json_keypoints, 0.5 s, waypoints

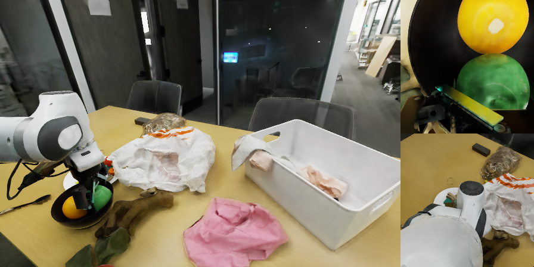R 405 149 52, -1 0 -100, 93 38 -1, 88. Camera 108 -323 510, 82 33 -47, 35 -94 -5
{"arm": {"points": [405.9, 148.6, 171.9, 354.9, 128.2, 52.4, 454.8, 169.2, 51.5]}}

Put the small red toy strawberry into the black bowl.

{"arm": {"points": [415.5, 156.2, 242.2, 366.5, 131.3, 122.6, 463.2, 179.3, 121.7]}}
